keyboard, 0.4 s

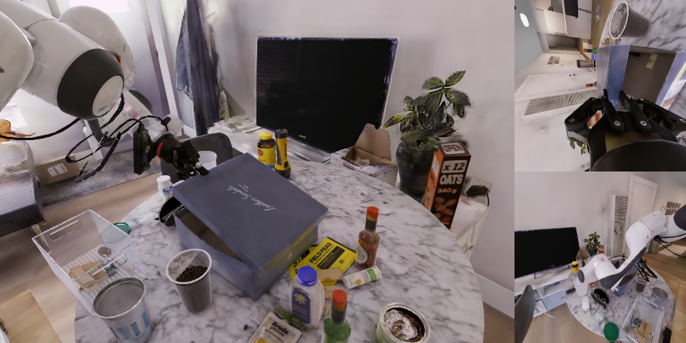R -177 368 679, 73 39 -56, -32 92 23, 31. Camera 578, -3 47 88, 100 7 0

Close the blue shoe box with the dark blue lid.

> x31
